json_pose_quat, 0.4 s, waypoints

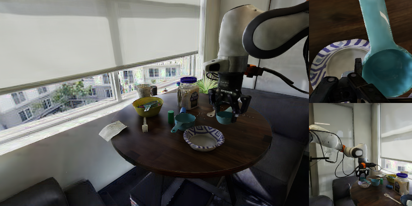R 499 90 107, 0 2 -100, -99 12 0, 61. Camera 296 615 389, 69 -62 -38, -69 -72 -7
{"arm": {"position": [0.499, 0.090, 0.107], "rotation": [0.009, -0.663, 0.748, 0.007], "gripper": 0.061}}

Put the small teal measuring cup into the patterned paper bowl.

{"arm": {"position": [0.538, 0.133, 0.097], "rotation": [-0.032, -0.664, 0.745, -0.048], "gripper": 0.021}}
